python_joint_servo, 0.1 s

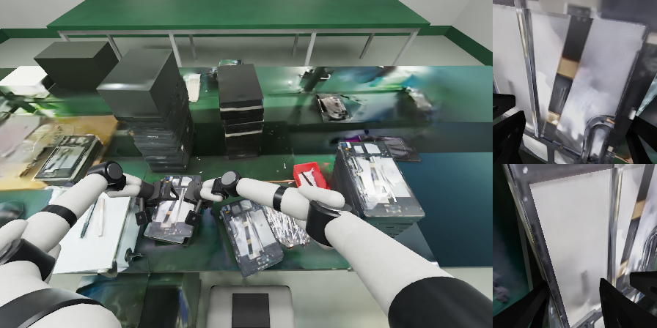R joints -46 -5 -74 -58 -48 -20 -33, 427 225 73, 10 56 -82, 13 81 57, 43. L joints -37 55 -41 -72 -94 -64 8, 426 318 81, 9 -39 -92, -9 91 -40, 87. Camera 115 15 751, 58 0 -81, 0 -100 -1
right.servo_j([-0.811, -0.094, -1.286, -1.011, -0.845, -0.349, -0.569])
right.gripper.move(0.043)
left.servo_j([-0.653, 0.958, -0.720, -1.261, -1.642, -1.118, 0.131])
left.gripper.move(0.087)

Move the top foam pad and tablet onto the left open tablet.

right.servo_j([-0.791, -0.125, -1.270, -0.994, -0.857, -0.369, -0.535])
right.gripper.move(0.042)
left.servo_j([-0.608, 0.925, -0.664, -1.271, -1.673, -1.139, 0.164])
